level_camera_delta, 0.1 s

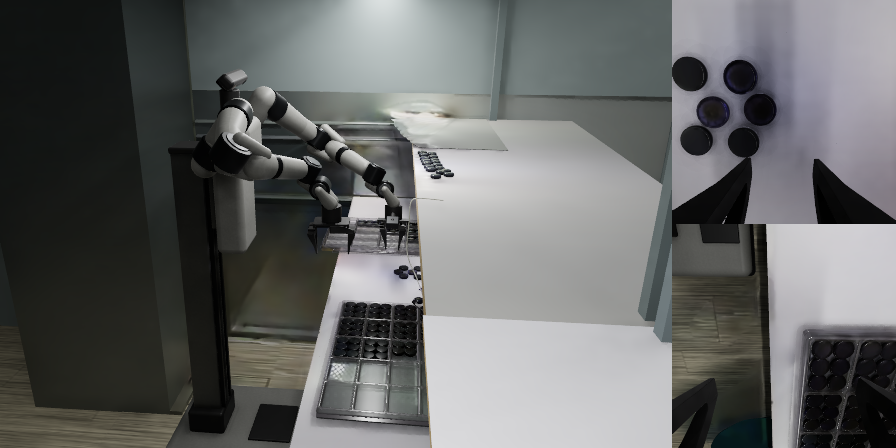R -10 658 1584, 3 100 -1, 100 -3 -9, 89. L 186 739 1810, -2 98 -21, -99 1 12, 38. Camera 826, 0 34 94, 100 0 0

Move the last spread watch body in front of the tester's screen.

L499501501502498501501
